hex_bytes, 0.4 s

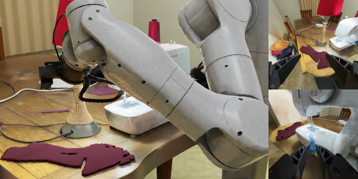R 139 391 1139, -92 38 3, 2 -3 100, 21. L -161 227 779, -34 59 73, 91 1 41, 90. Camera 498, 0 29 96, 100 0 0

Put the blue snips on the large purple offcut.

70992B528AE173575CFFF800800800800800800000
